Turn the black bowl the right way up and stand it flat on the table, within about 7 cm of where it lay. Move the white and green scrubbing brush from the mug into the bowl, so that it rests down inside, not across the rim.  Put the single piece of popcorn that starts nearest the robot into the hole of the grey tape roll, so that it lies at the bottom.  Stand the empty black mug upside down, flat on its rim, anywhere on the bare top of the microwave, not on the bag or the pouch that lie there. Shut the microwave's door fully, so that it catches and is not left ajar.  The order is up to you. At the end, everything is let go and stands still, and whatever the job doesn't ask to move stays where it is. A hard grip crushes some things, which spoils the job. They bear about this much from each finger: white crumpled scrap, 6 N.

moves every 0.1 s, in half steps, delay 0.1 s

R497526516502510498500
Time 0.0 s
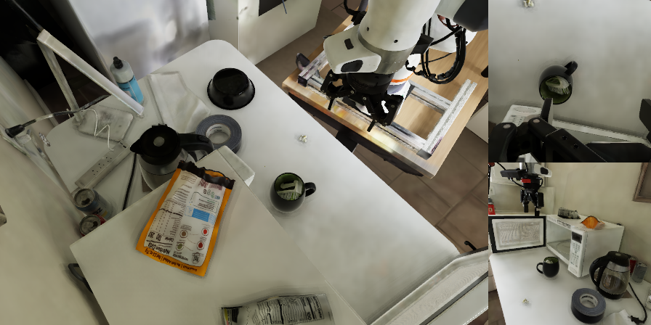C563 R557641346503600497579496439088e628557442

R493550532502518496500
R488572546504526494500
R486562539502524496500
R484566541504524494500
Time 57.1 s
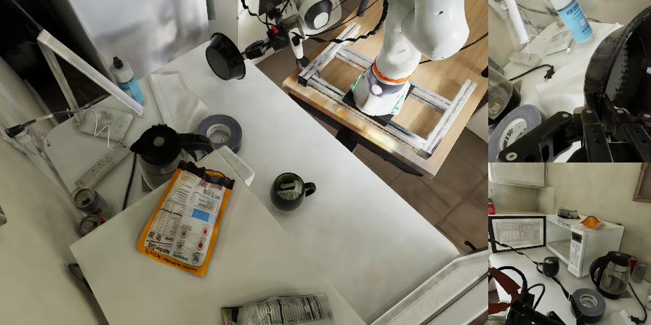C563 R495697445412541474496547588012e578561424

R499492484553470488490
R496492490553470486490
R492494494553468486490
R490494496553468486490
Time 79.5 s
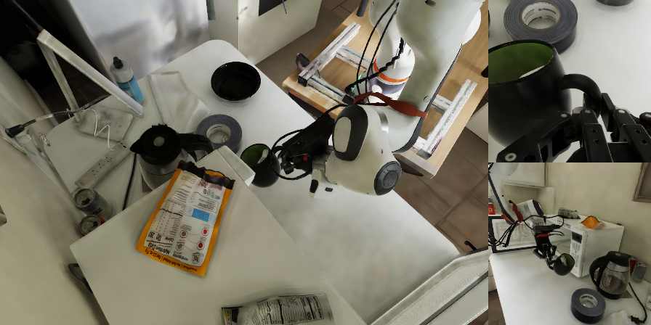C563 R528697361461574555581499559014e595559394

R457476570477512471490
R459474572475512471490
R459474572475512471490
R461474572475512471490
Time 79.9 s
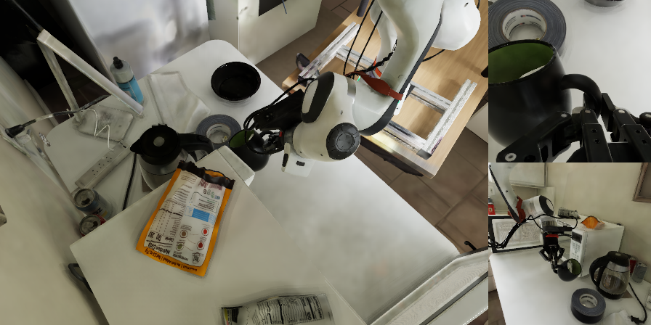C563 R521694373478583551585491552014e594557402

R474480547479506481490
R474482549479506481490
R476482551479508481490
R471480563477510477490
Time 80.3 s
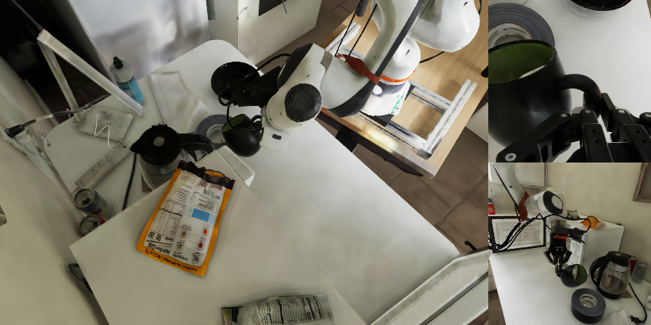C563 R516692383491588546586484548014e594556408

R472482547481506485490
R468478553481508483490
R468476555481508481490
R465476565479512477490
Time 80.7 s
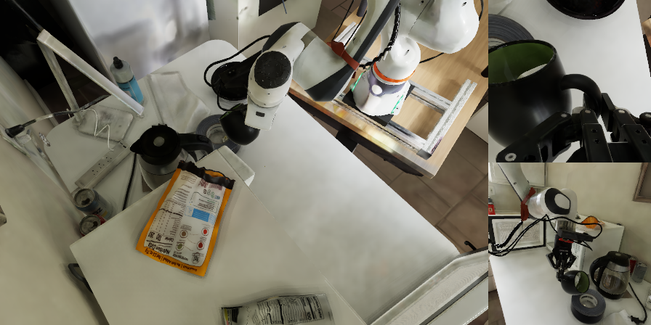C563 R514691393504592539587478544014e593555412

R465474579479512475490
R464476587479514475490
R466480587481514475490
R470486587483514475490
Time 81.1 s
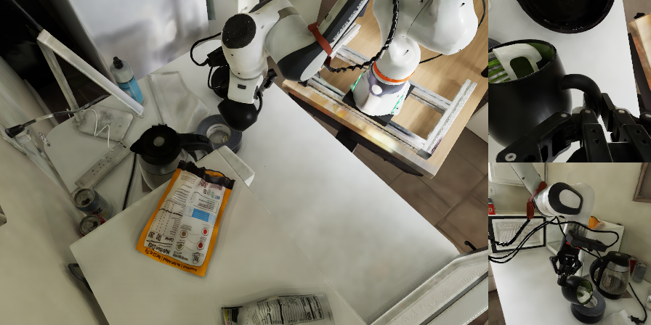C563 R511688407520594529587470540014e591556415

R470490587483512475490
R472494587483512475490
R474496589483512473490
R476496593485514473490
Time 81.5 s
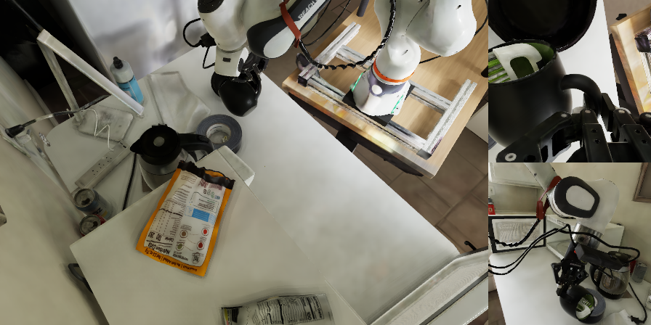C563 R511687420535592518585461536013e586557415

R478496595485514473490
R480498595485514473490
R482498597485514473490
R482498599485514473490
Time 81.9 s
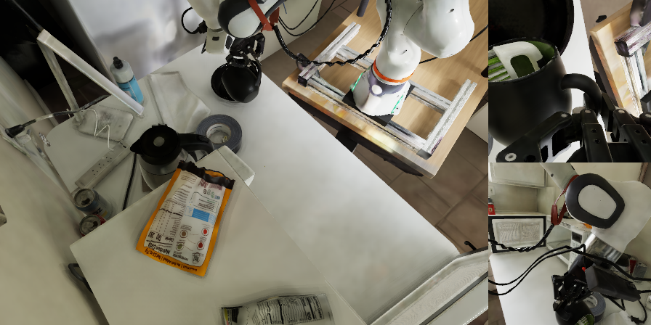C563 R512687434549587507581452533013e577561415

R477512583477508473490
R469526567469504473490
R462540548463500472490
R458550540459498472490
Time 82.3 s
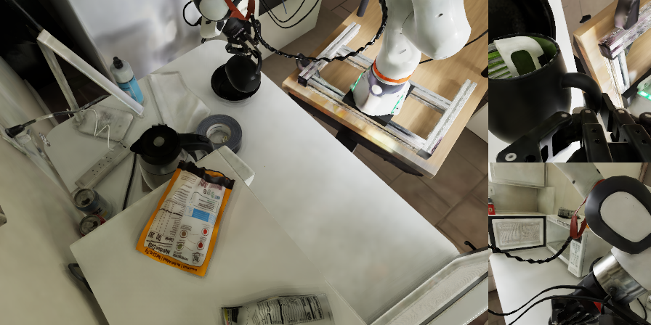C563 R512688444560579492576446536013e565569415

R457550534457496470490
R457546532457496470490
R457536534455496472490
R457530534455498472490
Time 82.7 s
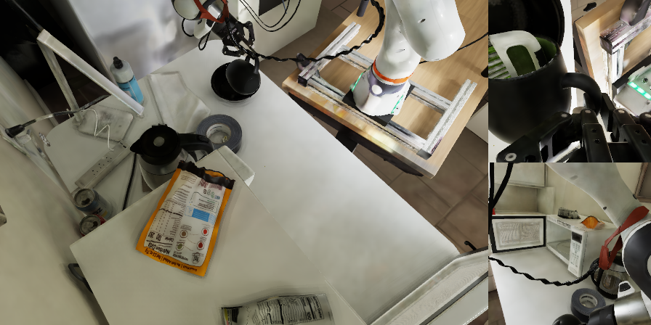C563 R510695448571566476567444549013e550583420

R461524532457498474490
R463522528459498476490e434634587
R467522525461496478490e448632590
R471520521461496478490
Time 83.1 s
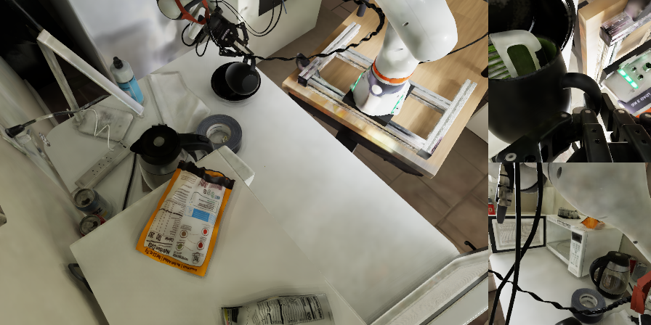C563 R507698451579550463561448560013e540599430

R475518523463496478490
R477520525463496478490
R481518517469496481490
R484516509473496485490
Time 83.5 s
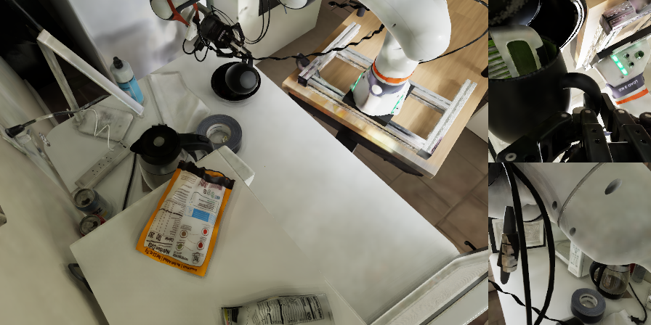C563 R506698453583534456556453569013e536614440

R492502496486496493490e499554534
R499486482496496500490e505486512
R509470470506496504490
R517456465512498506490
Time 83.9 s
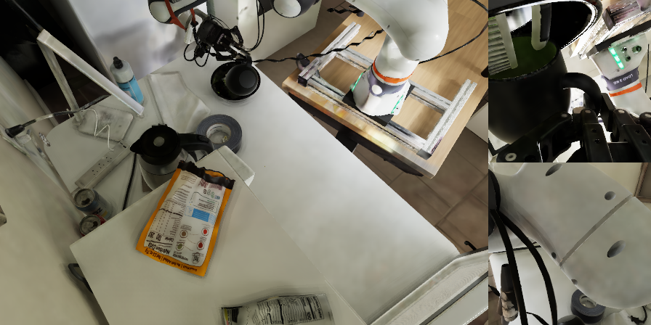C563 R505699452584529454554457572013e536620444

R530446457516498507490
R540440452518498507490
R548428450514498505490
R550418454510498502490e549368472
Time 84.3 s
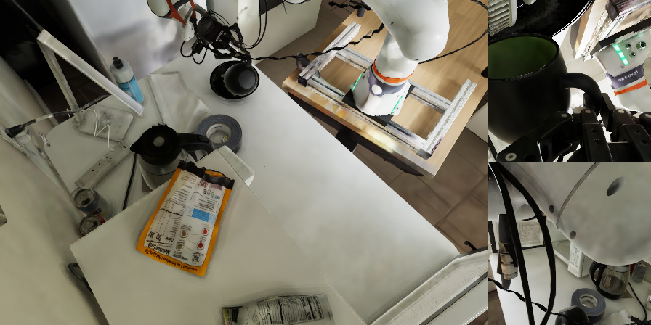C563 R505692446583535456556455570013e538608441

R545438470508498500490e543400486
R537462484506500500490
R528488495
R524504501
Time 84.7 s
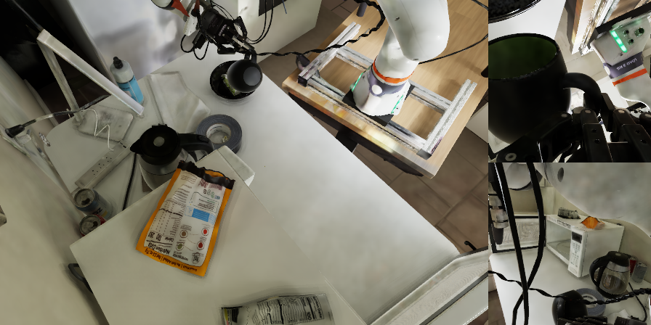C563 R509683442583536457555454570013e542597438

R520510503
R516508503
R512502500
R506496498
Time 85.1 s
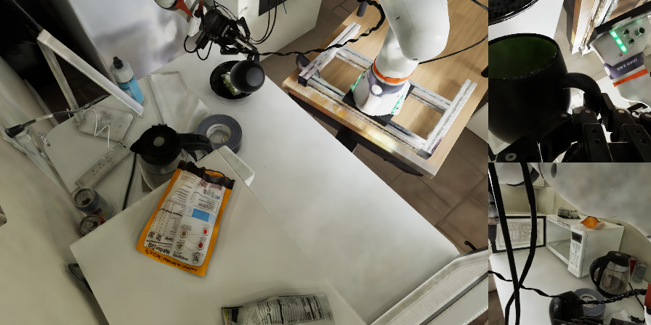C563 R511685442583535457555453569013e543596439

R502494498
R498494500
R498498502
hold
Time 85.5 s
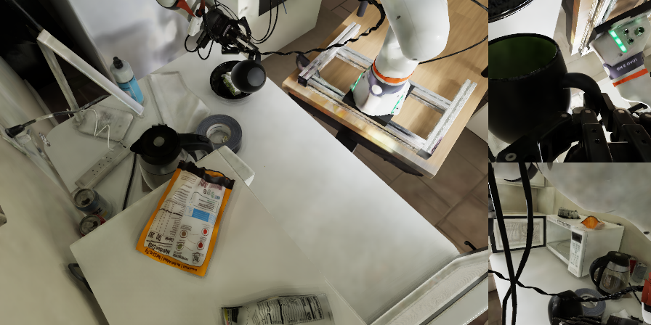C563 R511683442583536458556453569013e543594438

R500504502
R500506502
R498504502
R498504502
R498504502
R504478462494508498490
R509452424490518498490
R514440399488522498490
R521434389490522498490
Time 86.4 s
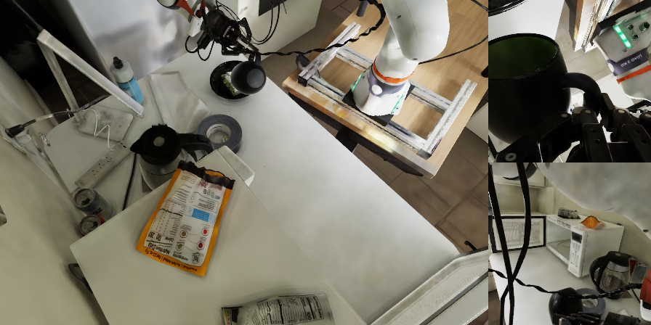C563 R511681436581534452558454567013e545592438

R525436389492520498490
R522452413494514498490
R526458415494516498490
R526462413494518498490
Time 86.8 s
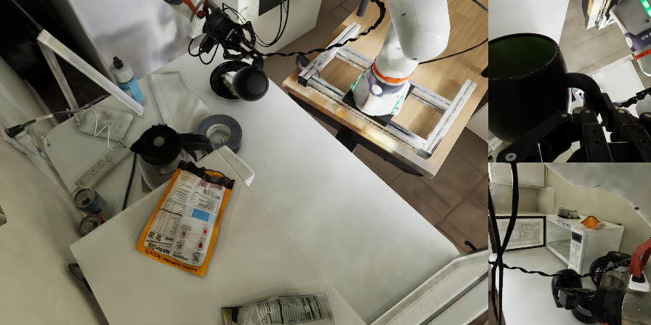C563 R514674423579531447561455565013e549584435

R528462403494520498490
R521466421496516500490
R523464419494516500490
R526460413494518500490
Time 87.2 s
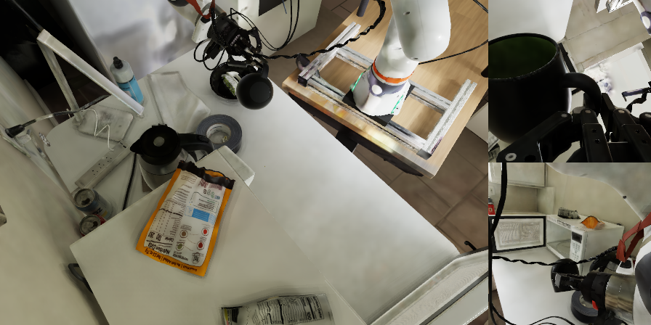C563 R518670413576528441564456562013e554579432

R528456405492522498490
R523462423494518500490
R525460421494518500490
R525458417492520500490
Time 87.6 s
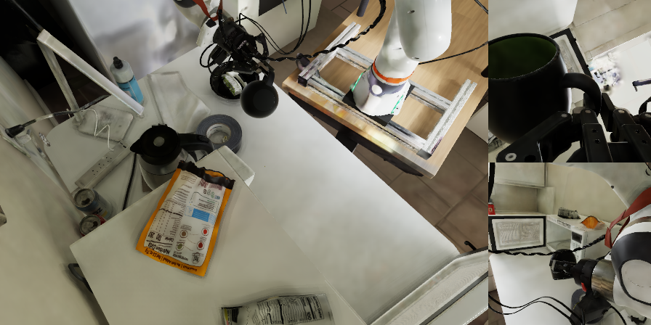C563 R521666402573525436568456559013e559574430

R528456407492522498490
R523462425492520500490
R525460423492520500490
R525458419490522500490
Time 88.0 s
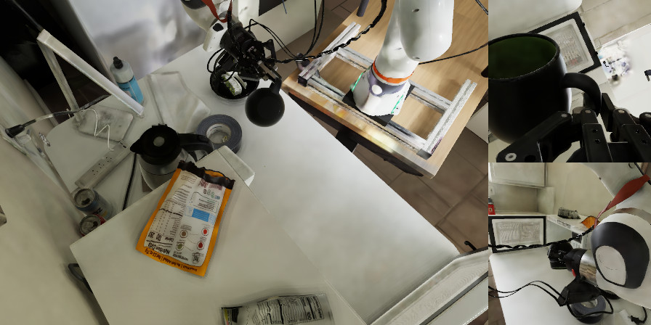C563 R525662391568521430571457556013e564569427

R528452409490524500490
R521460427492520500490
R523456425492520500490
R523454421490522500490
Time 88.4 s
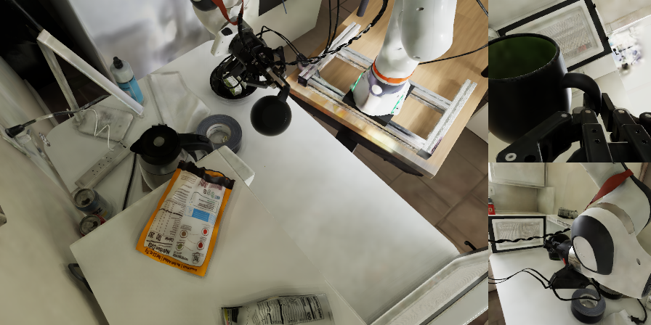C563 R530658381563517425574459553013e570564425

R524450411486526499490
R519456429490522502490
R519456427490522502490
R517452423488524501490
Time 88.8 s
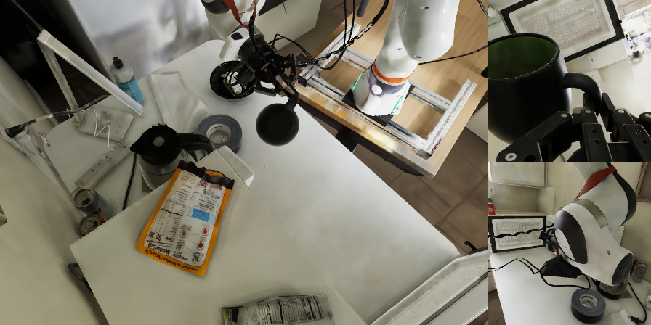C563 R534654370557512419578461549013e577561423

R518446413486526501490
R513454428488522501490
R513454426488522503490
R509450422486524503490
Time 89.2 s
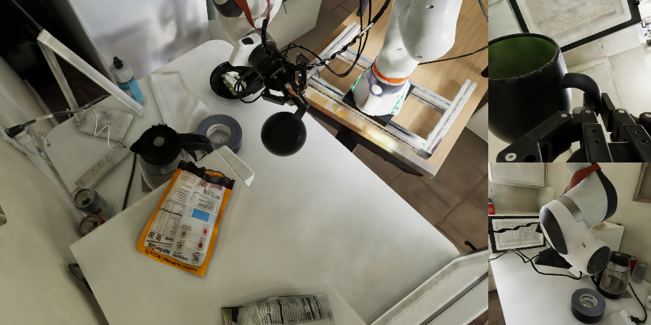C563 R538649359550507414582463545013e584558422

R508446414484526503490
R507454430486522505490
R505454428486522505490
R501452424484524507490
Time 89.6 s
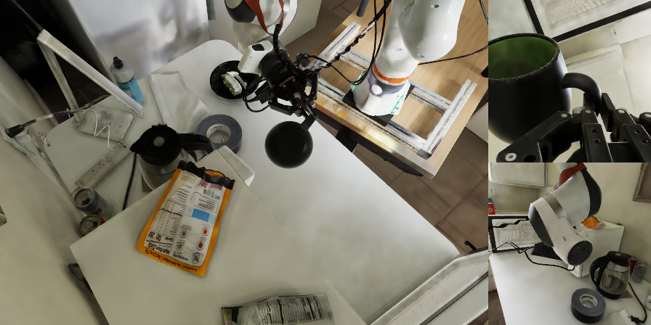C563 R540645348543501410585465540013e590556420

R498448414482526509490
R497456432484520509490
R497456428484520509490
R491454424484522511490
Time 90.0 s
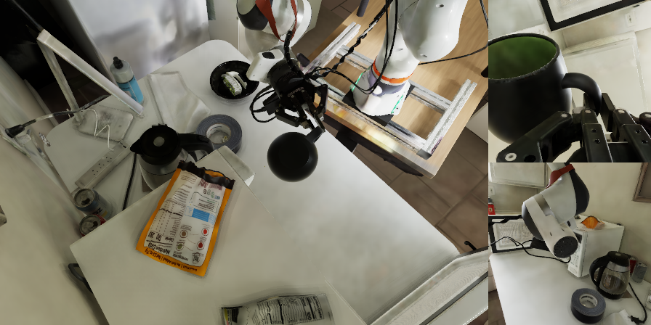C563 R542640337535496406589469535013e595554418

R486452411482526511490
R487458429484520511490
R487458427484520511490
R479458425484522511490
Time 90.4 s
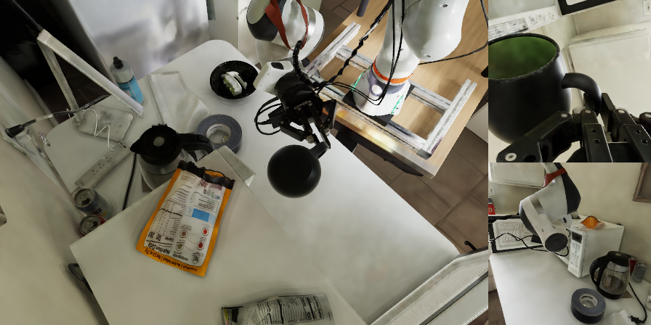C563 R542637325527490404592474529013e598554416

R474456413482524511490
R479462429484520511490
R477464425484518511490
R469468421484520511490
